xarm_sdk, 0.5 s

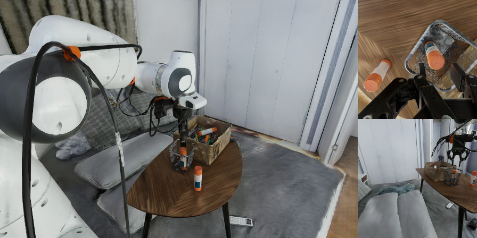R 498 54 150, -2 0 -100, 80 61 -2, 41. Camera -55 -319 603, 72 51 -47, 57 -82 -2
arm.set_servo_cartesian([497.5, 53.7, 150.2, -179.1, -0.8, 127.2])
arm.set_gripper_position(392)

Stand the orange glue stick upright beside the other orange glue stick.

arm.set_servo_cartesian([503.0, 55.2, 110.4, -179.9, -0.1, 127.3])
arm.set_gripper_position(399)
